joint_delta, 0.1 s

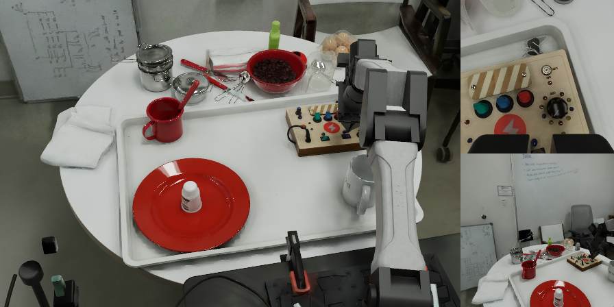R joints -17 163 132 -30 0 0, 568 -171 59, 46 -14 -88, -28 -96 0, 0. Camera -277 288 947, 67 -13 -73, -20 -98 0

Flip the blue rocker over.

R502520503486499503500
